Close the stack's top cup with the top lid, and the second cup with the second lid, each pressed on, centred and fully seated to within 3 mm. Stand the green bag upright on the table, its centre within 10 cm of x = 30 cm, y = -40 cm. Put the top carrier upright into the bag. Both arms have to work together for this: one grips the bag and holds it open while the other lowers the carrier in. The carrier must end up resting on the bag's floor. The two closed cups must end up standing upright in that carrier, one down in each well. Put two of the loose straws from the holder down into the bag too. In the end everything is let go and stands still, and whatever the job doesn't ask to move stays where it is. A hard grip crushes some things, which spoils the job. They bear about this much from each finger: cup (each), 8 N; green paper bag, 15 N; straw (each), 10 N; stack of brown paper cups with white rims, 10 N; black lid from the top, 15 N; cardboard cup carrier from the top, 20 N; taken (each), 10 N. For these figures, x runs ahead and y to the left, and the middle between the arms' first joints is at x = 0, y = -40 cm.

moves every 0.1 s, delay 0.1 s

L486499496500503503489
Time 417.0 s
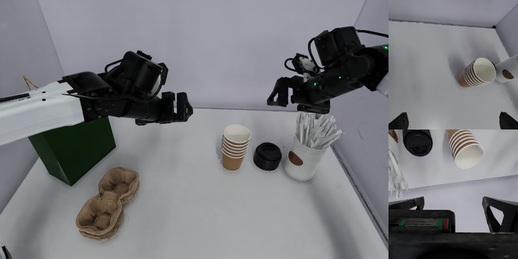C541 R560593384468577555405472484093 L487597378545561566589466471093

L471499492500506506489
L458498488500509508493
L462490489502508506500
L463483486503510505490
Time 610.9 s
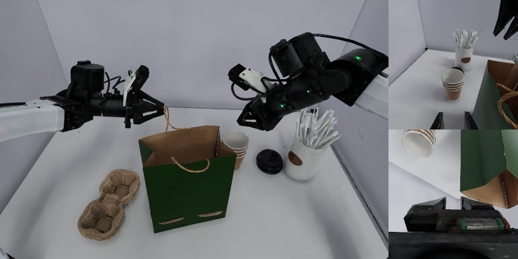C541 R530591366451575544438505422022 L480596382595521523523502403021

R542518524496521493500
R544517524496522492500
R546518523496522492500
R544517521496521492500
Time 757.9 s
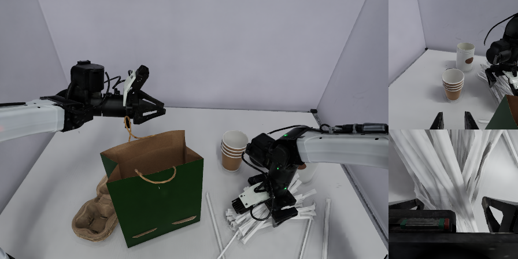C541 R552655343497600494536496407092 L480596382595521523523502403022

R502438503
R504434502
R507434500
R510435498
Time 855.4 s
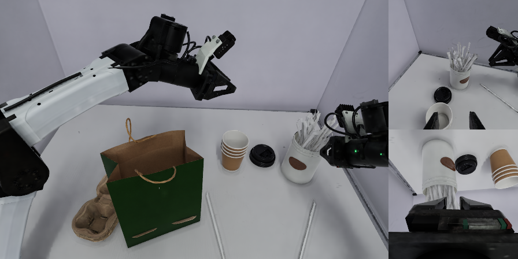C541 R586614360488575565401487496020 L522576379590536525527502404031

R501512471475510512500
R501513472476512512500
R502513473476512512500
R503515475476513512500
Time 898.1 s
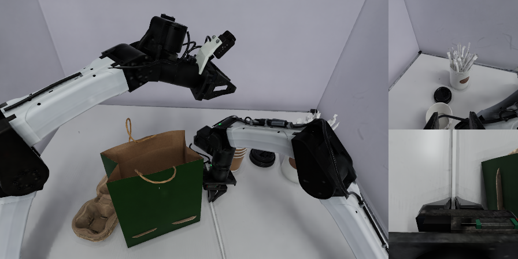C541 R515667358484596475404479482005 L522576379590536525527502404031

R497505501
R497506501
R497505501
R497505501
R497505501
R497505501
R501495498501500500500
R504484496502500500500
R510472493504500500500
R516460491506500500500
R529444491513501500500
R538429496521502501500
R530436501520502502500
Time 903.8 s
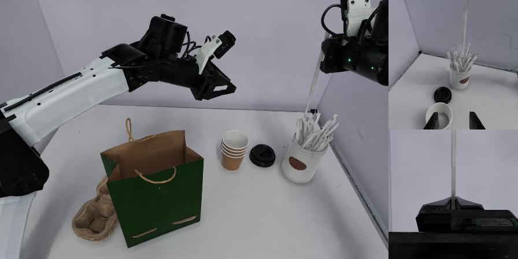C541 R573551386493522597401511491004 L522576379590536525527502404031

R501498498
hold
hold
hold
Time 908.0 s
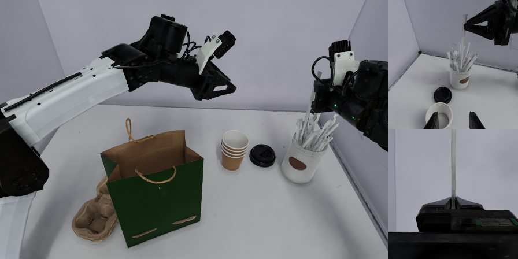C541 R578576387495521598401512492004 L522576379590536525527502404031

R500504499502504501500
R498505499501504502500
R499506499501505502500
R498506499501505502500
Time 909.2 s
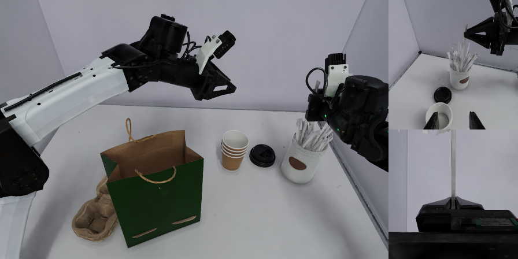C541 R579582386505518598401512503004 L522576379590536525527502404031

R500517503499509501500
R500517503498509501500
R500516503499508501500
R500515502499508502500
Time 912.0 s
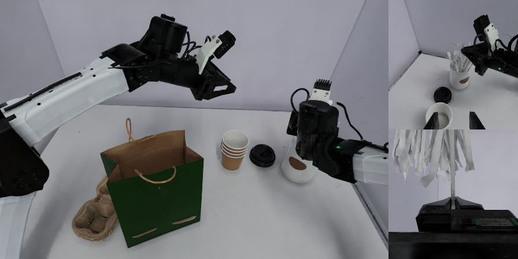C541 R582600387538517591408507538004 L522576379590536525527502404031

R498524498496504498500
R498525498496504498500
R498525497496504498500
R498526497496503498500
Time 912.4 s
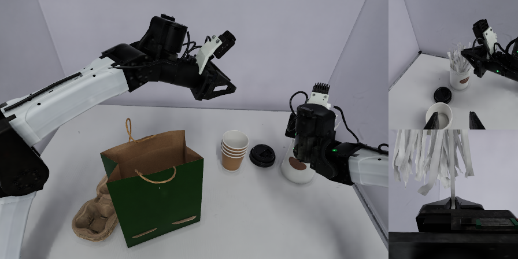C541 R582602388540517590408506539004 L522576379590536525527502404031

R498526497496503498500
R498525497496503498500
R498524497496503497500
R498521497496503497500
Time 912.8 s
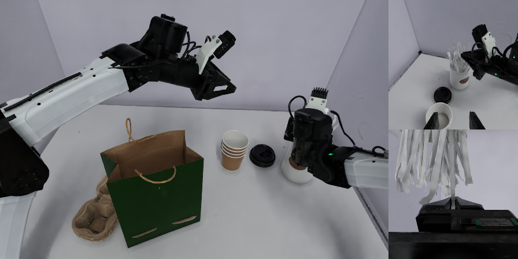C541 R582605387541517590409506540004 L522576379590536525527502404031

R497518497496503498500
R497516497496503498500
R497514497496502498500
R497514497496502498500
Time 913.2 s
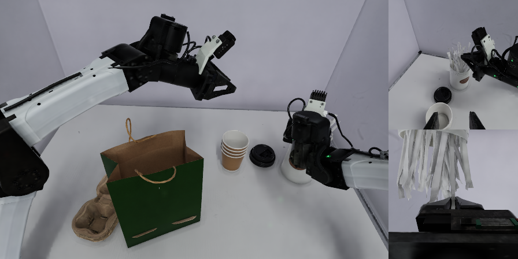C541 R582607387541517589409506541004 L522576379590536525527502404031

R497513497496502497500
R497513498496502497500
R499510498496501498500
R501506499497501498500
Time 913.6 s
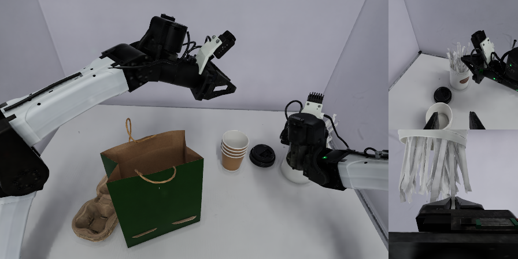C541 R581609387543518589410508542004 L522576379590536525527502404031

R501503499
hold
hold
R500498501
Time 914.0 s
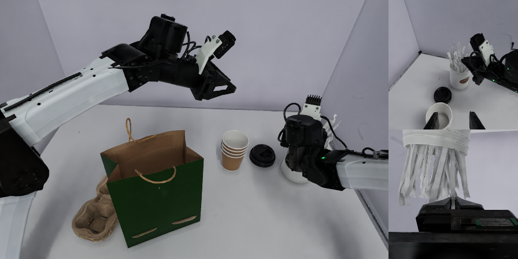C541 R582611387544519588410510542004 L522576379590536525527502404031

R500497501
R500497501
R500497501
R500497501
R500497501
R500497501
R500497501
R500497501
R500497501
R500498501
R500498500
R500498501
R500498501501500501513
R500498500501500501513
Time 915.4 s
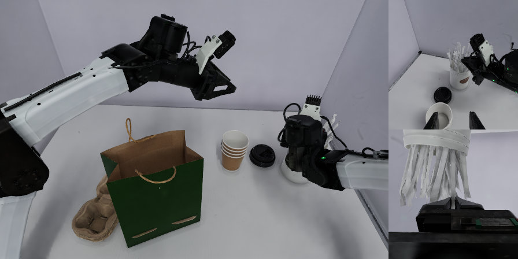C541 R582611386544519588410511542006 L522576379590536525527502404031

R500498500501500501509
hold
R493495487
R486492474
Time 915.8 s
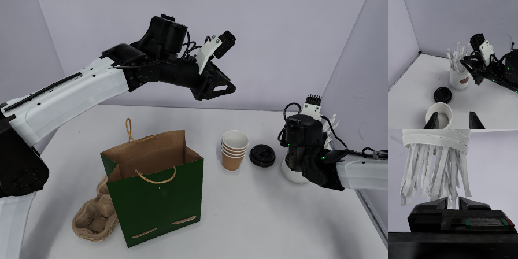C541 R582610387544519588410510543016 L522576379590536525527502404031

R487492474
R486488468497497500500 L487500496500499501500
R488488466494495500500 L475499492500498502500
R489491468493495499500 L472499491
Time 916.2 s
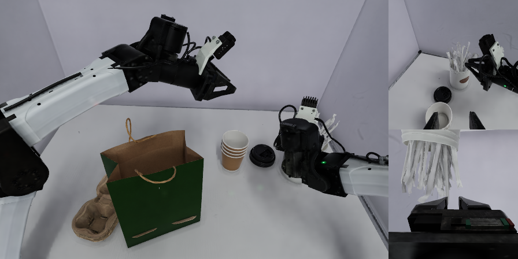C541 R575608380540519590408510539016 L522578379589538525527501404031

R484489471491490499500 L465486487502498500500
R484489476488486498500 L458479489504497499500
R482490479485482497500 L453484488503496500500
R478490480483477498500 L451487487503496501500
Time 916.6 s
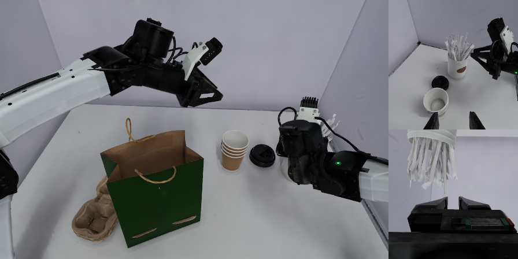C541 R571604373531525592405513529016 L512578374587541526529499404031

R476492481482475498506 L452490486502497502500
R475496481481473496506 L453494485502497503500
R473497480481471496505 L453498485500498504500
R472497479481470496500 L453503483499498505500
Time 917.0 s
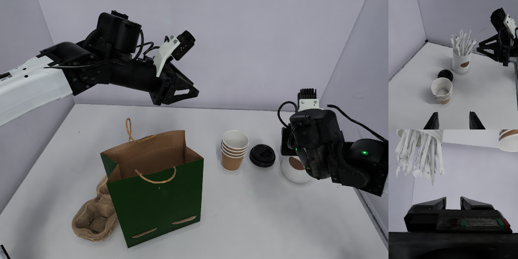C541 R565599369513536592401515508022 L498574370586541531534501406031

R471495477482470497500 L453504482498499506500
R471494477483470498500 L453505481498499506500
R472494476484469498500 L453506480498499506500
R472494476485469499500 L453507480497499506500
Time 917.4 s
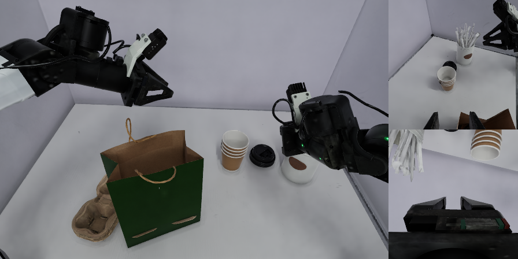C541 R556596365490549586403516480022 L484572366583544535538502407031

R472494476486469499505 L454510479496499507500
R472494477487469499505 L455511478495499507500
R471495477487469498500 L456518476493500510500
R469499478487469497500 L457522475491500512500
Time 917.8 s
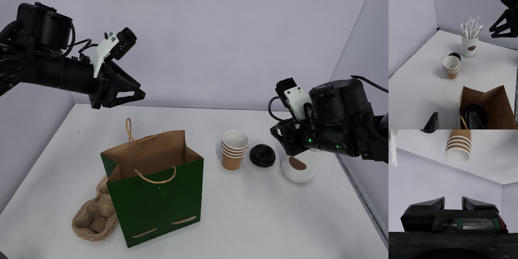C541 R548592360468558575412512454027 L470570361579547539542504409031

R468502478487468495500 L458527473488500514500
R469503478487468495500 L460531472486499516500
R470503478488468494500 L463534471486499517500
R471502477489468495500 L465535471487499517500
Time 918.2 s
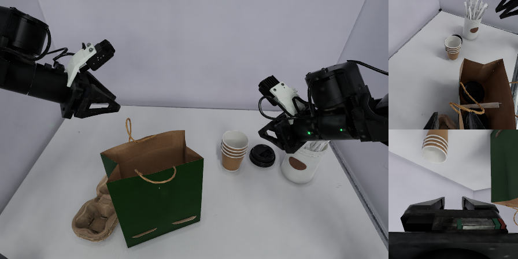C541 R539591357453566559428510431027 L457576355572559537545501411031

R471503477490468494500 L474539479490499514500
R471504477491468494500 L483545486492499511500
R471505478492469493500 L494552493494499508500
R471506477492468493500 L502551500496500506500
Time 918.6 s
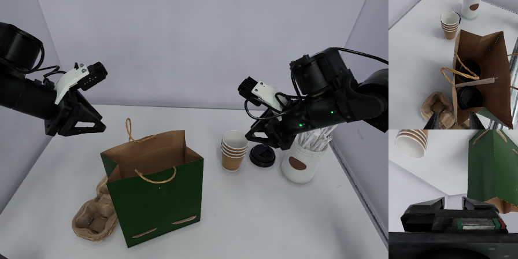C541 R530591354444572540450508414027 L451586348565569532546498411031

R471506475493468493500 L504532506500500503500
R471506475493467493500 L505515507
R470507472493466495500 L503503506
R469507471493466496500 L502502504
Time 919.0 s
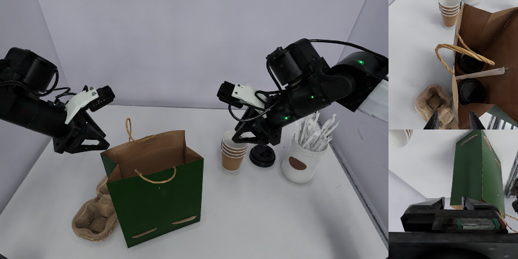C541 R522592352441578523473509404027 L451596348562572530546497411031

R469508470492466497500 L501504501
R469506470492466498500 L501505500
R471505470492467500500 L500505499
R476505470492470501500 L500503499
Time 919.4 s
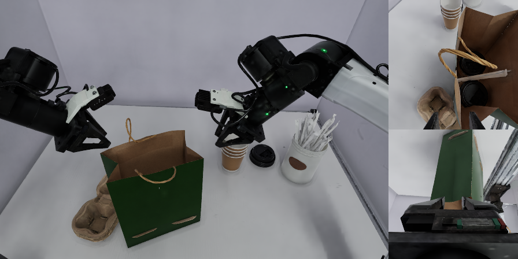C541 R512594350441580505502507400027 L451596349562572531546498411031

R481505470492474501500
R489501473492481501500
R490500475492484502500
R492500476492486502500
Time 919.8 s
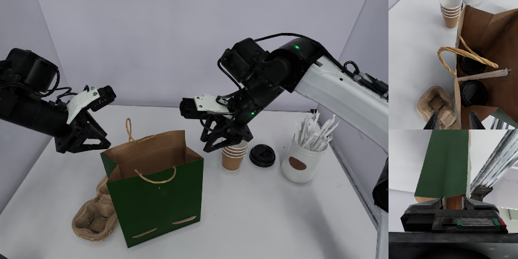C541 R505595347441580492522506403027 L451596349562572531546498411031

R491499478492486502500
R490500478492487502500
R490501478491487502500
R491502478491487502500
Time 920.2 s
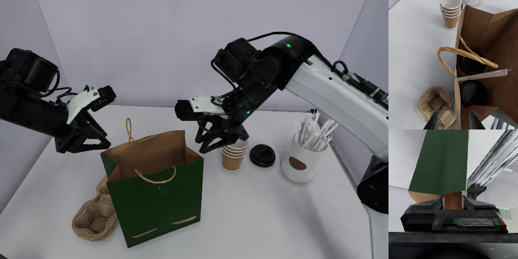C541 R502596346441580486530506405027 L451596349562572531546498411031

R492500478491488502500
R495499479492491501500
R498499479492493501500
R500498480492494501500
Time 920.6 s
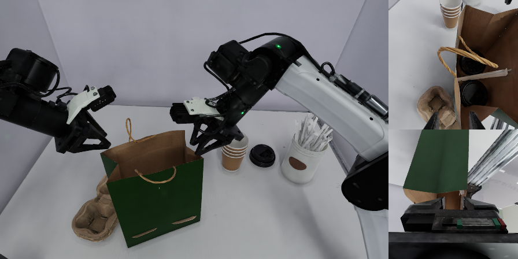C541 R500596345442579481537505407027 L451596349562572531546498411031

R500497482492495501500
R501497483492496501500
R500497483492496501500
R500499485493497501500
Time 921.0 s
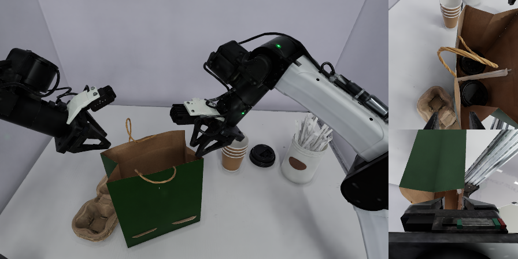C541 R500596344442579479538504408027 L451596349562572531546498411031

R499499489495497500500
R499500493497498500500
R500500497
hold
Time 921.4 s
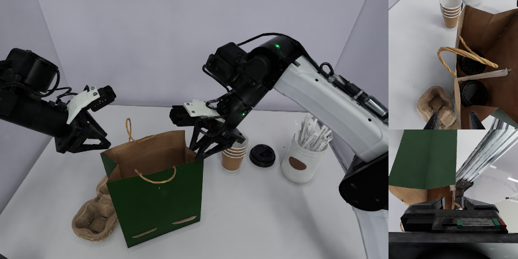C541 R500595340442577473541499409027 L451596349562572531546498411031

hold
R500501502
R500501502
R500501502
R500501502
R500501502
R500501502
R500501502
R500501502
R500501502
R500501502
R500501502
R500501502
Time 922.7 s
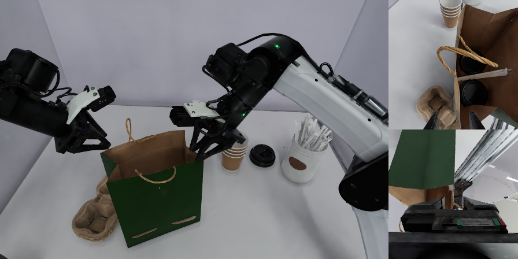C541 R500595340442577473541499409027 L451596349562572531546498411031

hold
R495507499 L506506503
R491513497 L511512505
R487518495 L515516507
R487513494 L515516511
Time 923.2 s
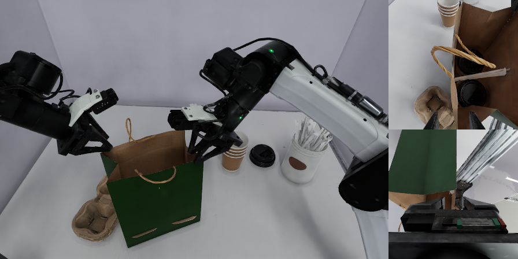C541 R499600340444578471542497409027 L453598348562573529545497411031

R488502495502502503500 L513511513502498499500
R493493497503503503500 L509505513503497499500
R496490497503503503500 L508503512503498499500
R497488496503503503500 L507503510503498499500
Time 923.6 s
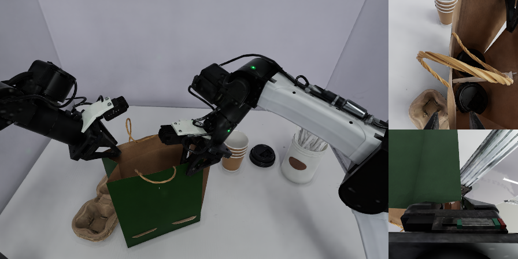C541 R495606339445578470542496410027 L456603349562574528545496411031

R497490495502502503500 L508505509503498499500
R497491494502502502500 L508506509
R497492494502502502500 L508505509502498499500
R499492494502502501500 L507504510502498499500
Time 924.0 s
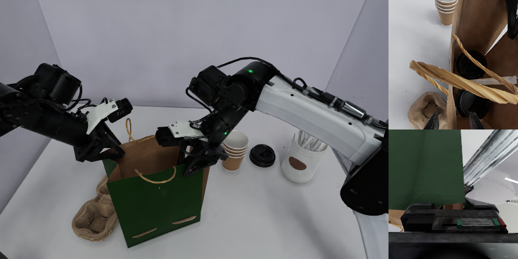C541 R493608339444577471542497409027 L458605350562573528545496411031

R501491495502502501500 L505502509
R502487497502503502500 L503501507
R503485497502503502500 L502500506
R504485497502502502500 L502500506
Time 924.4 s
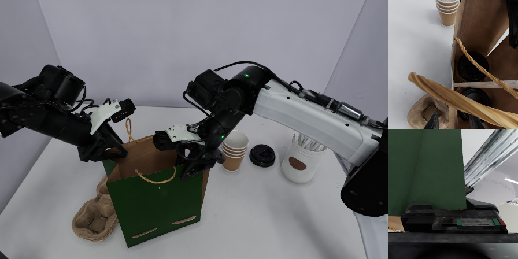C541 R492610338444578471542496409027 L459605351562573529546496411031

R504483497502502502500 L501500505
R504483497502502502500 L501499505
R504484497502502502479 L501500504502499499474
R503488497501501501479 L501499503501500499474
